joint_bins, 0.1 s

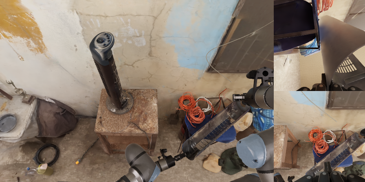R joints -71 -53 -112 -78 81 16, 371 -419 523, 48 -1 -88, 0 -100 1, 1. L joints -141 -200 -60 82 74 -85, 295 -333 -148, 39 -92 3, -11 -1 99, 5. Camera -15 -14 1212, 52 3 -85, 2 -100 -2

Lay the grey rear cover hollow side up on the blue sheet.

128 128 128 128 128 128 2 128 128 128 128 128 128 1
